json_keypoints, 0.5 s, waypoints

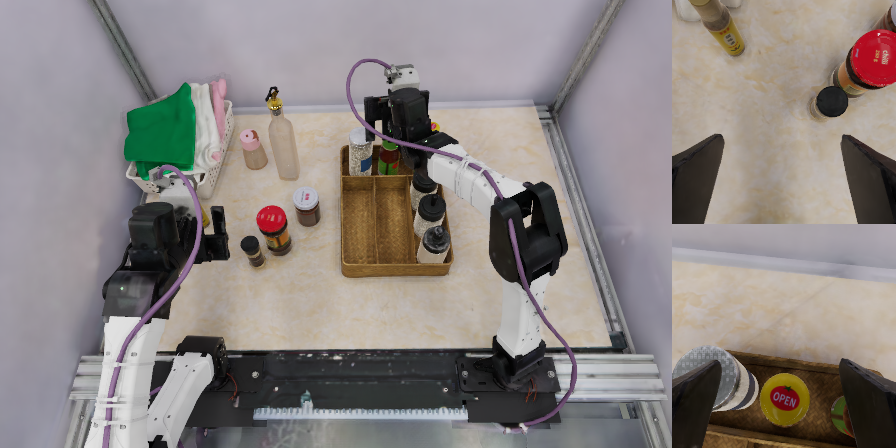R 538 -82 197, 91 14 -38, 14 -99 -1, 87. L 217 305 230, 82 1 -58, 0 -100 -1, 88. Camera -175 13 952, 50 4 -87, 1 -100 -4
{"right": {"points": [428.5, -98.2, 243.1, 530.7, -29.0, 198.2, 545.8, -134.7, 196.7]}, "left": {"points": [119.5, 304.6, 299.4, 217.4, 251.1, 229.5, 217.1, 359.5, 230.2]}}

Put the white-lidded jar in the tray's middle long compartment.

{"right": {"points": [422.9, -100.4, 241.5, 521.0, -31.5, 187.3, 537.1, -138.6, 188.4]}, "left": {"points": [120.1, 304.0, 304.9, 216.6, 248.3, 234.6, 218.2, 356.7, 234.6]}}
